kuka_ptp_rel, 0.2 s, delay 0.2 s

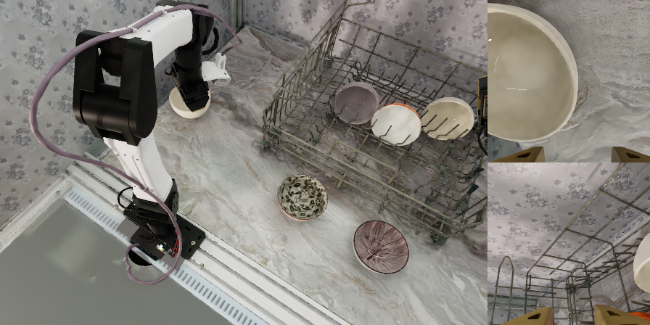R joints 12 100 79 3 -12 61, 523 -153 259, 86 40 -32, -8 -51 -86, 23. L joints 17 91 72 -67 -6 48, 269 417 116, 2 13 -99, -47 -87 -13, 36. Camera -127 9 706, 45 28 -85, 54 -84 1

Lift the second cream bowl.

R: PTP_REL {A1 4.58, A2 -7.74, A3 0.07, A4 -11.09, A5 4.47, A6 -1.85}
R: GRIP(34.7)
L: PTP_REL {A1 0.19, A2 -0.12, A3 0.06, A4 -0.11, A5 0.39, A6 0.35}
L: GRIP(36.7)
